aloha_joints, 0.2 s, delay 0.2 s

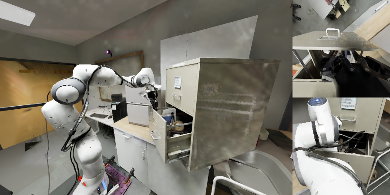R joints -16 -19 -6 -118 -7 110 22, 461 -212 410, 15 -13 -98, 67 75 0, 37. Camera -182 -539 686, 82 53 -23, 53 -84 -4
[-0.284, -0.327, -0.097, -2.051, -0.115, 1.918, 0.375, 0.45]

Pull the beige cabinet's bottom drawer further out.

[-0.285, -0.440, -0.085, -2.169, -0.131, 1.945, 0.391, 0.46]
